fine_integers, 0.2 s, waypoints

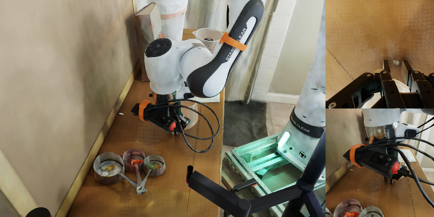R 186 403 16, 8 -18 -98, 88 47 -1, 24. Camera -415 715 680, 70 -32 -64, -41 -91 0
18638,40253,1649,15252,25478,-1731,2401

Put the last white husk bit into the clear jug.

18720,40435,1249,15215,25477,-1684,2449
